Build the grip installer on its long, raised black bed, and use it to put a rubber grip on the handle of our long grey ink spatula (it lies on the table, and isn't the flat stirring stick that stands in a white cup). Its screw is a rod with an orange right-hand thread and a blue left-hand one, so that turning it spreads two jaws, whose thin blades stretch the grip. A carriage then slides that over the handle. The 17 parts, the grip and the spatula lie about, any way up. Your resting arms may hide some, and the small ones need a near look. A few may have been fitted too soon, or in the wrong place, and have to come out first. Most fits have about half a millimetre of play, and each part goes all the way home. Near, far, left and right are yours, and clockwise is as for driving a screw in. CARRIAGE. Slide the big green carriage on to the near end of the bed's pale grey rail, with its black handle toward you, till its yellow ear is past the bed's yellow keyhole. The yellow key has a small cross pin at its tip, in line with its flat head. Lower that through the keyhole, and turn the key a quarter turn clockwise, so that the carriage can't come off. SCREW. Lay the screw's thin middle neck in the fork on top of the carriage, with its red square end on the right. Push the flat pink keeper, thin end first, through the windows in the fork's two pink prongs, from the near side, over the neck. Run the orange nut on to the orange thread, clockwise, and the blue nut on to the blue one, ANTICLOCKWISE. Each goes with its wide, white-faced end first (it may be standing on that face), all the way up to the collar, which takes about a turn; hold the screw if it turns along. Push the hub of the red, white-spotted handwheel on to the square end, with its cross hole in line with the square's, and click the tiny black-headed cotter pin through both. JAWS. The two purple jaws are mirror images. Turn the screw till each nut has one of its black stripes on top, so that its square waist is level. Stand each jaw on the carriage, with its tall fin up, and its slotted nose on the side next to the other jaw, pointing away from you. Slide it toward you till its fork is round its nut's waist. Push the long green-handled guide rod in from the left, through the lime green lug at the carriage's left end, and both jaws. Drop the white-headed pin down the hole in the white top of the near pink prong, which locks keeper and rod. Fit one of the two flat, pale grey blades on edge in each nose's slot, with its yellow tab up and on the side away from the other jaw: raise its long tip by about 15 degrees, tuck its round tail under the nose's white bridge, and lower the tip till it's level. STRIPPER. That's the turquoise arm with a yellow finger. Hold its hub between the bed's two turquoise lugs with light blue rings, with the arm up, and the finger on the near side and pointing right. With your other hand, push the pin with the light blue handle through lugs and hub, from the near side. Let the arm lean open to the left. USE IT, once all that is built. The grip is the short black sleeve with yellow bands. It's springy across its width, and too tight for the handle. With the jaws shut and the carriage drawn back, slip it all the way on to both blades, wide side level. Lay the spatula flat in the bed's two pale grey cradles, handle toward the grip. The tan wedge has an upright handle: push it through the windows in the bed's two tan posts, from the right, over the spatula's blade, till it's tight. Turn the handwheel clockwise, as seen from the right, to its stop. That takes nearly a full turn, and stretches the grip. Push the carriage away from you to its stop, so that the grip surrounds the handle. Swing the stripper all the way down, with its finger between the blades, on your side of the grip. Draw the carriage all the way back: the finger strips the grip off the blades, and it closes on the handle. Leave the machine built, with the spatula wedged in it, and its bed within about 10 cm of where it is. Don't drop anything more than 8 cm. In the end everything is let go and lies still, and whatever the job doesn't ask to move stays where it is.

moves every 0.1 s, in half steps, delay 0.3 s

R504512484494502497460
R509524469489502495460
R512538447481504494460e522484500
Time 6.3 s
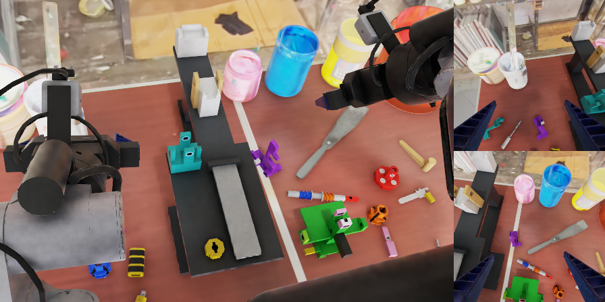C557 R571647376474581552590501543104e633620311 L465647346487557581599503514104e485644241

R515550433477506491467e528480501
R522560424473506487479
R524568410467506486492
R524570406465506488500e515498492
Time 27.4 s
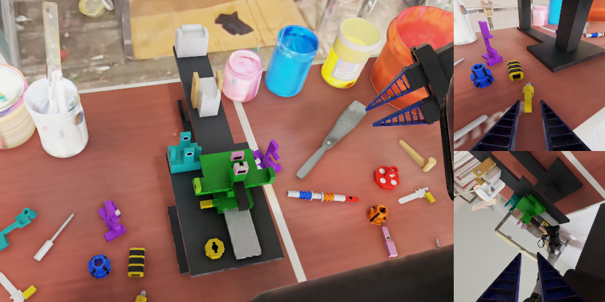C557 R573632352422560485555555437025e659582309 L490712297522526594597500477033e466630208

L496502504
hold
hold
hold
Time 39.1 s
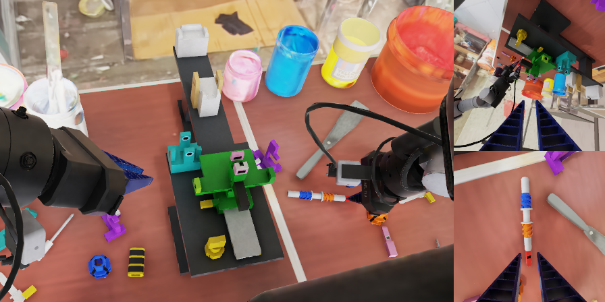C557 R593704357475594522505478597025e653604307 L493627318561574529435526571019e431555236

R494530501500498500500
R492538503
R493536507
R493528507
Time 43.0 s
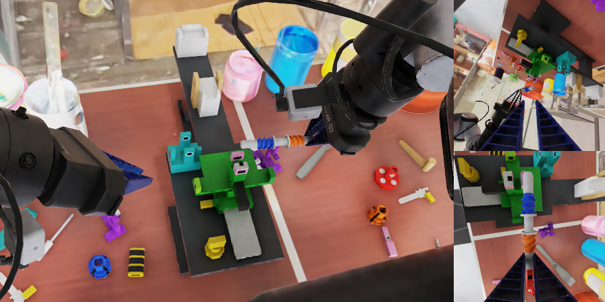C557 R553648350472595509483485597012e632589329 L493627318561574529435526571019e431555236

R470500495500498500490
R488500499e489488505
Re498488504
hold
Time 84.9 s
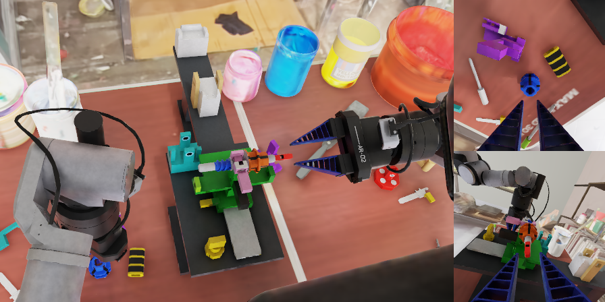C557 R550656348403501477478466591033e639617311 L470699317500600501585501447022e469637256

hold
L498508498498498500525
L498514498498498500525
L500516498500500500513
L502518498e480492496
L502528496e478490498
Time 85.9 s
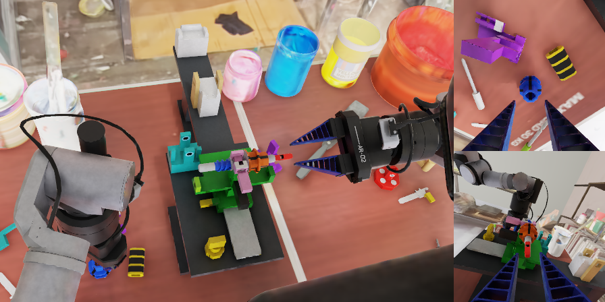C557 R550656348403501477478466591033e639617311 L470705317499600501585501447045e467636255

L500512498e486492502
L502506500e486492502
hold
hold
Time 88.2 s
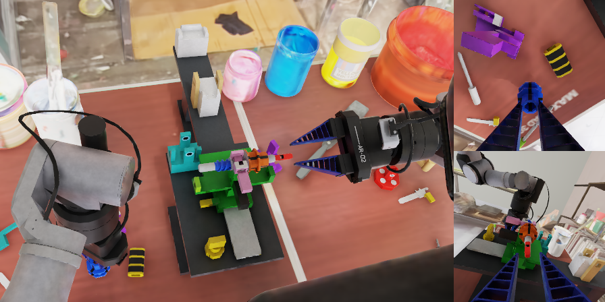C557 R550656348403501477478466591033e639617311 L470701315501600495589497454023e463633258

L513448477463440504490
L515450477463438506490
L510452479465436508490
L516454484467438508490
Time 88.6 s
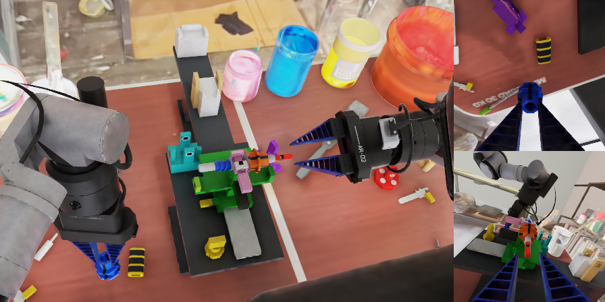C557 R550656348403501477478466591033e639617311 L476690311510597478599488492023e454622268

L520456486469436509490
L528464499469436509490
L531470507469436507490
L538478518472434503490
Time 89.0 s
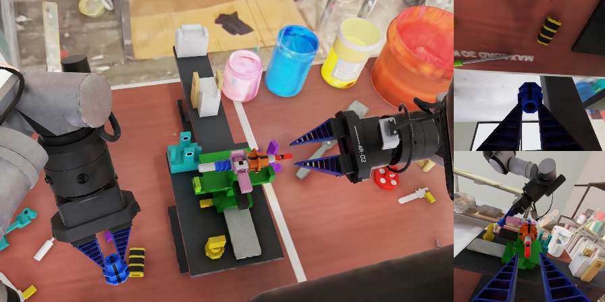C557 R550656348403501477478466591033e639617311 L481678306524588459588498547023e450611276

L540484522472434501490
L539484528472434497490e496490502
L535484530470432495490e487488494
L518484534470434495490
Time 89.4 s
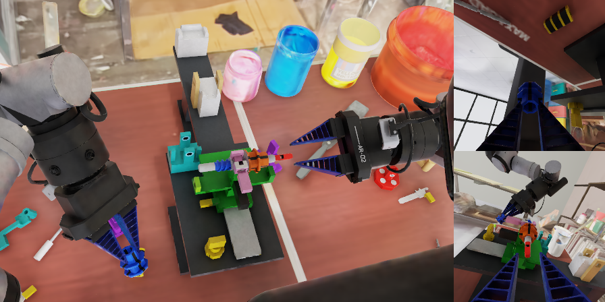C557 R550656348403501477478466591033e639617311 L488672309541580456555516582024e450608278

L520482536471434487490
L516480538470434481490
L512480538468436478490
L512480540469440472490e491514473
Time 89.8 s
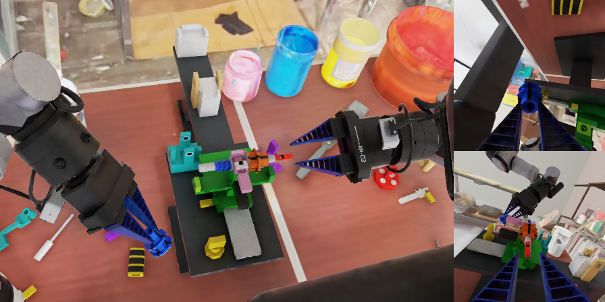C557 R550656348403501477478466591033e639617311 L495669315562570464517532593024e449607277

L512478540469442468490e491518469
L508482535466448464490
L510480535469452456490
L512482538471458457490
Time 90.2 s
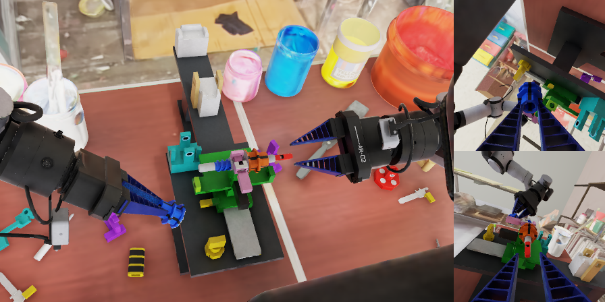C557 R550656348403501477478466591033e639617311 L499663325587548489479556580023e448612271

L508484533473466457490
L507486527478474461490
L506490521481482468490
L504492515488488477490
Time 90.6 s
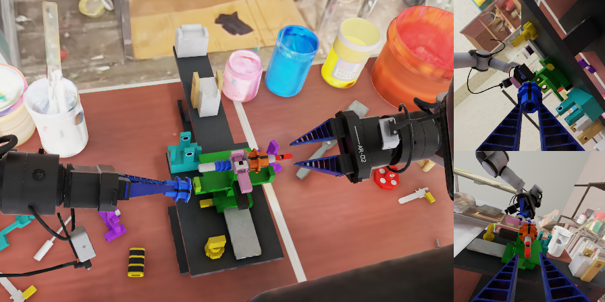C557 R550656348403501477478466591033e639617311 L502658333597520512477579557023e451618267

L503494510494492485490
L500496504497496492490
hold
hold
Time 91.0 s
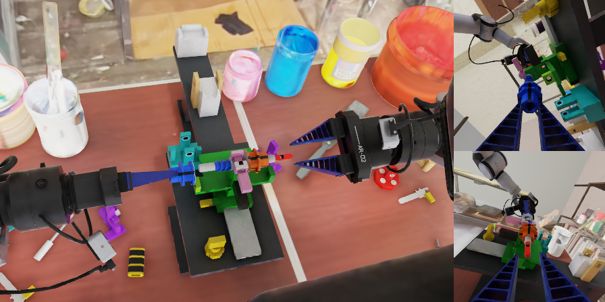C557 R550656348403501477478466591033e639617311 L503656337598502522488588546023e456623268

hold
hold
hold
hold
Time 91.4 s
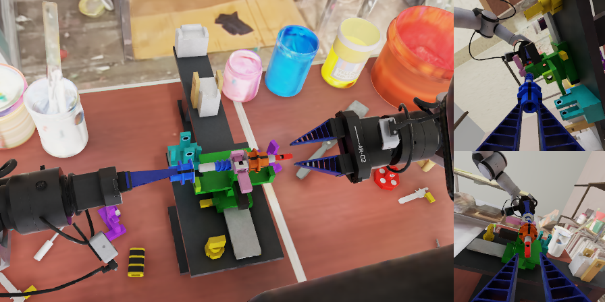C557 R550656348403501477478466591033e639617311 L503656337597499524490589544023e456623268

hold
L508496503500502504490
L515494506497502508490
L518498504497500506490
L520502498
L518504500
L518504502
L516504502
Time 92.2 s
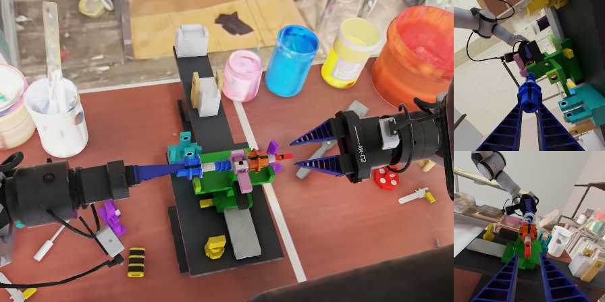C557 R550656348403501477478466591033e639617311 L505654338597502523488589544023e455623266

L514504502
L510504501
L510504501
L510504501
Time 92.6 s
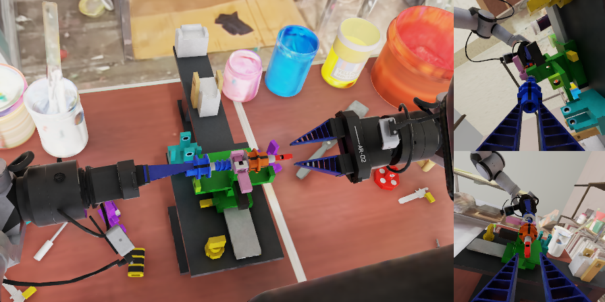C557 R550656348403501477478466591033e639617311 L509654339597502523488589544023e455624265

L512504499
L510504499
L510504501
L510504501
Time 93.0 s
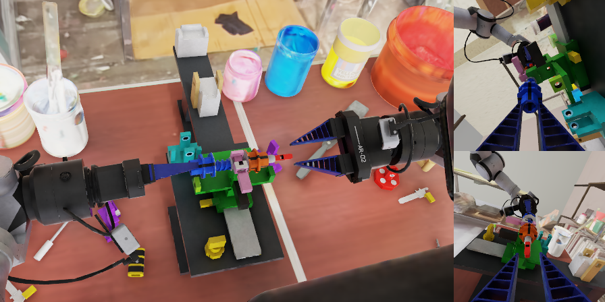C557 R550656348403501477478466591033e639617311 L511655340597502523488589544023e456625265

L512504501
L514502502
L514502504
L508502501
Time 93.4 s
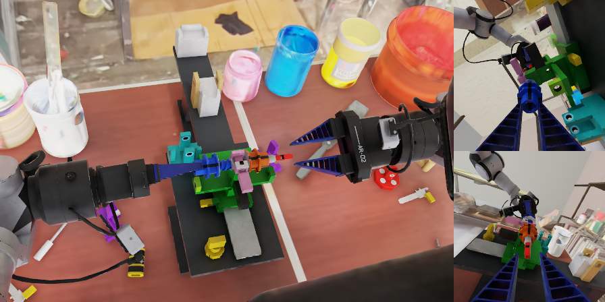C557 R550656348403501477478466591033e639617311 L513655340597502524487589543023e456625264

L506502499
L506500499
L504500498
L504500498
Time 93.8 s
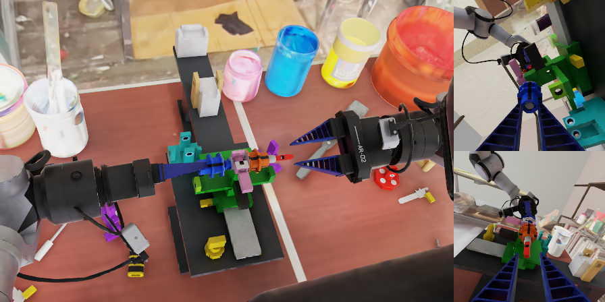C557 R550656348403501477478466591033e639617311 L514655340597502524487589543023e457626264

L504500500
L504500500
L504500498
L504500498
L504500498
L504500498
L504500498
L504500498
R489502495508500505500 L504500498
R475504491517500512500 L504500498
R469504491509500507500 L504500500
R469502493 L504500498
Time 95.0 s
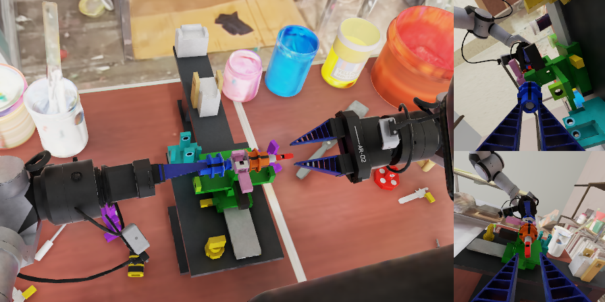C557 R549655348403501477478464591033e638617311 L514655340597503524487589543023e456626264

R473500493 L504500498
R479500492 L504500498
R486500496 L504500498
R488500497 L504500498
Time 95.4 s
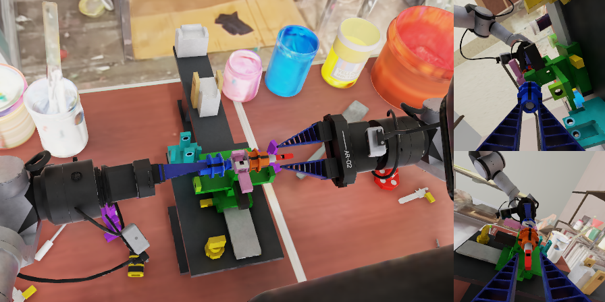C557 R543656346403498477480459589033e636619310 L514655340597503524487589543023e456626264

R494502499 L504500500
L504500498
L504500498
L504500498
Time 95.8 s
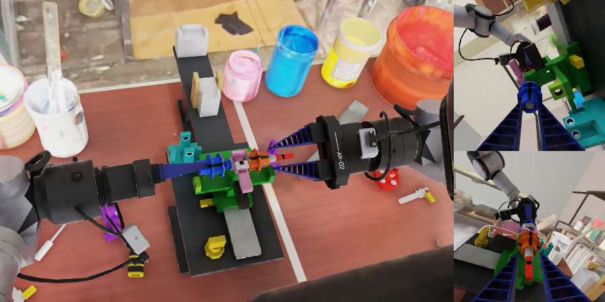C557 R540656345403498477479459589033e635620310 L514655340597503524487589543023e456626264

L504500498
L504500498
L504500498
L504500498
L504500500
L504500500
L504500498
L504500498
L504500498
R500500500500500500467 L504500498
R500500500500500500467 L504500500
R500500500500500500481 L504500498
R500500500500500500488 L504500500
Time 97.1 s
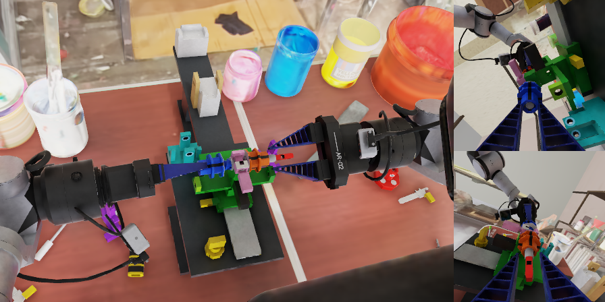C557 R540656345403498477479459589033e635620310 L514655340597503524487589543023e456626264

R500500500500500500488 L504500500
R500500500500500500488 L504500500
L504500500
L504500500
L504500500
L504500500
L504500500
L504500498
L504500498
L504500500
L504500500
L504500498
L504500498
L504500500
L504500500
R500500500520502504490 L504502498492502497490
R500502500539502508490 L504504496485502492490
R500500500565502515490 L506502499477500491490
R500500502582502519490 L506502499469500493490
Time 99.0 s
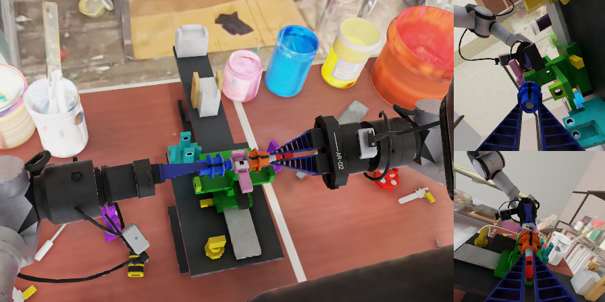C557 R540656345403498477480456587012e635620310 L514655340597503524487590542024e456626264

R500500502586502522490 L506502499467500492490
R500498504588502522490 L506500499467500492490
R500498504586502522490 L506500499467500492490
R500498504586502522490 L506502499467500492490
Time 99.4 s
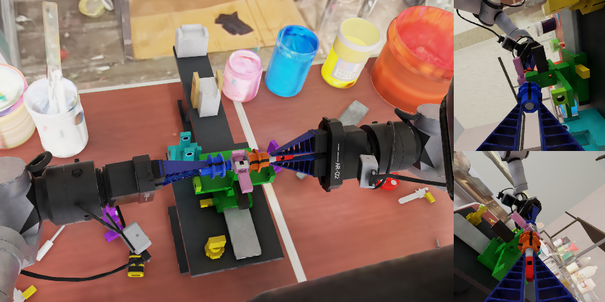C557 R540656345403499476488416553012e635623307 L515656340597501524493597524023e456625264

R500498504586502523490 L506502499467500492490
R500496504586502523490 L506502499467502492490
R500496504586502522490 L506502499467502492490
R500494504586502522490 L506502499467500492490
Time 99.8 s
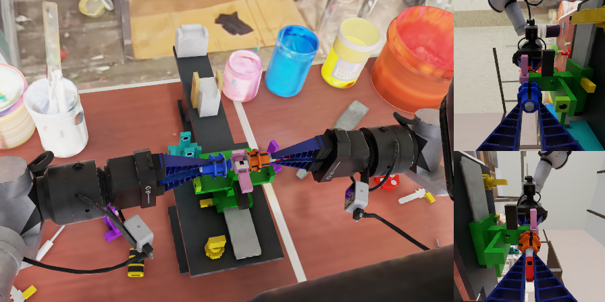C557 R540656345403499476503401489012e631627305 L515656340597501524500600498023e455625264

R500494504586502523490 L506502499467500492490
R500494504588502524490 L506502499467500492490
R500492502588502524490 L506502499466500494490
R500492502586500523490 L506500499466502494490
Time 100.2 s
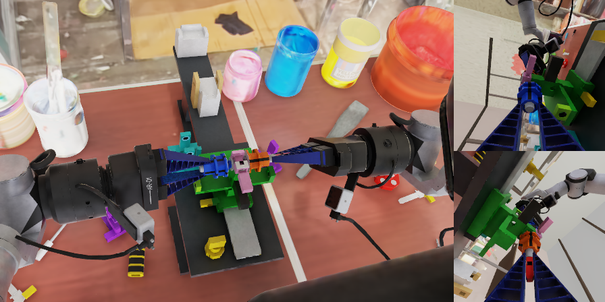C557 R540657345403500477517431430012e625629306 L516656340597501524506596473023e454624264

R500492502586500523490 L506502499467502492490
R500492500588500524490 L506502499467500492490e504502500
R500492500588500524490 L506502499467500492490
R500492498586500522490 L506500499469500493490
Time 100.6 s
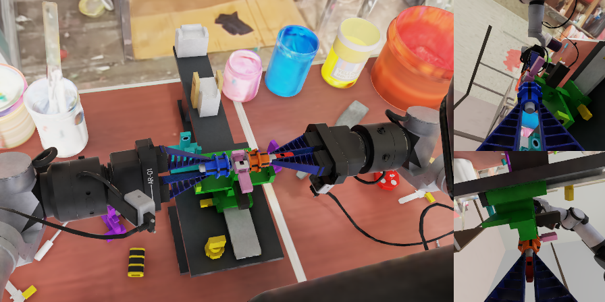C557 R540657346403500477523494403012e620629309 L516656341597501524511585449023e453623264

R500492498586500522490 L506500499467500492490
R500494498588500524490 L506500499467500492490
R500494496588498524490 L506500499467502492490
R500494496586498522490 L506500499467502492490
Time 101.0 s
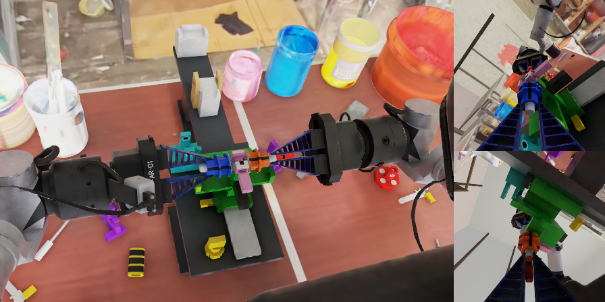C557 R540657346403500477518559421012e618628311 L517656341597501524516569430023e453622264

R500494496588500522490 L506500499467500492490
R501496494588500524490 L504500498467500492490
R501496494586500522490 L504500498467502492490
R500498496586500522490 L502502498467500492490
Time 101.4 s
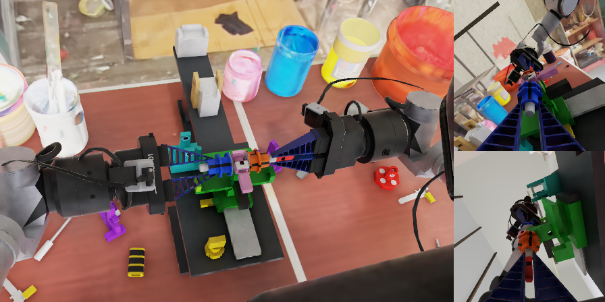C557 R540656346403500477507595468012e618627311 L518656341597502524520551416023e452621266

R500498496576498518490 L502502498473500493490
R500498496565498515490 L502500498477500493490
R500498496547500513490 L502500498480500496490
R500500496533500510490 L502500498486500496490
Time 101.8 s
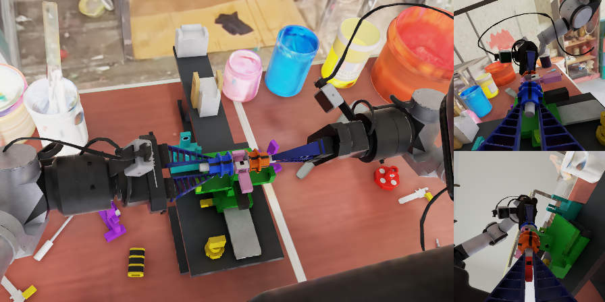C557 R540656346403499477490591541013e620629308 L518656341597502524523524406023e452620267

R500500496518500504490 L502500498492502497490
R500498496 Le497492508
Le496492504
hold
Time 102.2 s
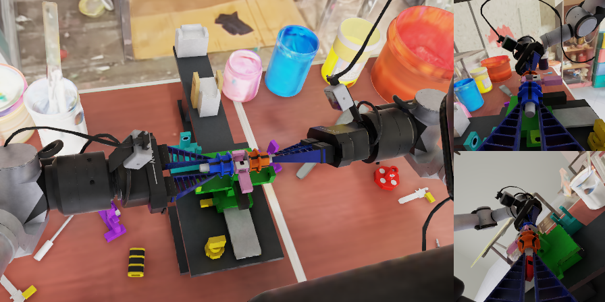C557 R540656346403499477483572567013e621630306 L518656341597501524523512404023e452619267

hold
hold
hold
R500500498 L502500498500500500514
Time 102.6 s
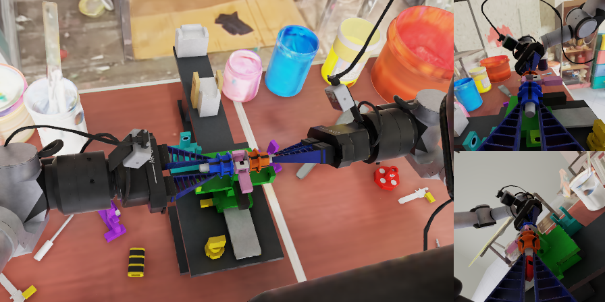C557 R540656346403499477484571568012e621631305 L518656341597501523523511403023e452618268

R500500500 L502500498500500500510
L500500498500500500507
hold
L488502499
L480502496
L463502492
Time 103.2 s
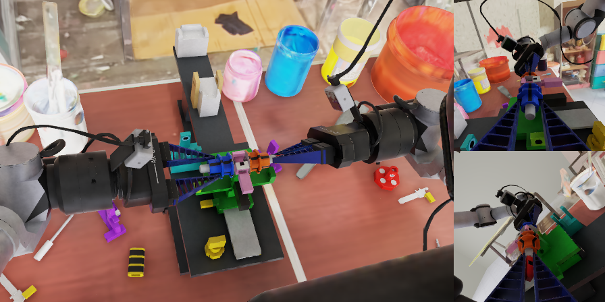C557 R540656345403499477483571568012e621630306 L519655341597501523523511403033e452618268

L453500491
R500500502480500496490 L437484487511504511500
R500502502459500491490 L425466484520510520500
R500502500431500484490 L416438481531518532500
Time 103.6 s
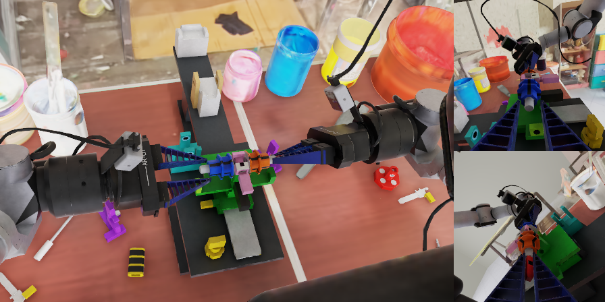C557 R540656345403499476483571568012e621630306 L516656339597501522522511403033e451618268

R502500500412500478490 L416424475540524541500
R502500500408498478490 L422422477540524541500
R502498502408498478490 L430430478536522536500
R500498502408498478490 L443444484529518527500
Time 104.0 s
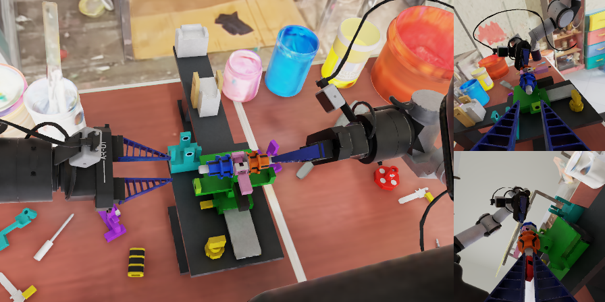C557 R540656345403499477490593534012e620629308 L498648335598515515510529405033e443607266

R500498502408500478490 L453452489524514523500
R500498502420500481490 L469470491516510518500e487456494
R502498502433500485490 L477478493511506511500e490466495
R502496502451500489490 L488492497505504507500
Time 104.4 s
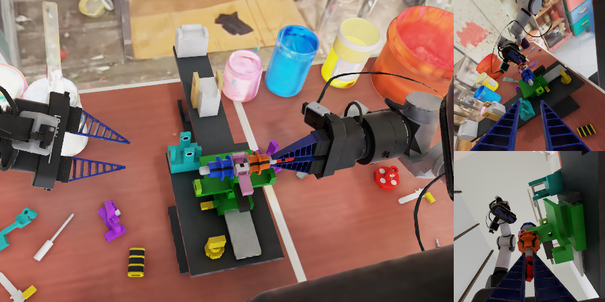C557 R540656345403499476508593465012e618627311 L485635331593536507487551415033e435592263

R502496504465500492490 L496496500
R502496504482500498490
R500496502
R500496502
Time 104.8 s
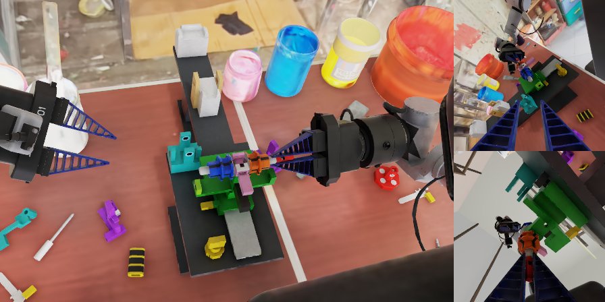C557 R540656345403499476517569429012e618627311 L481631330591542505479555419033e434587263

R500496502
R500496502
R500496502
R500496502
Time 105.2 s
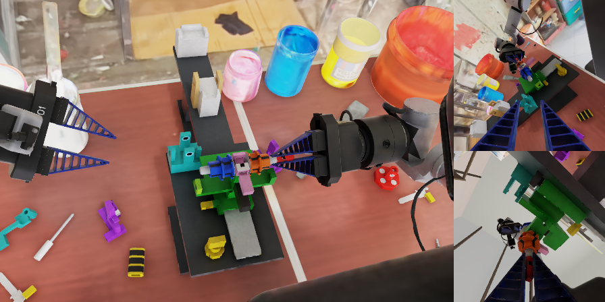C557 R540656345403499476518563424012e618627311 L481631330591542505479556420033e434587263

R500496502
R500496502
R500496502
hold
R500498502500502500514
R500498502500502500510
R502502500500500498507
R500508496
R510508499
R518506502
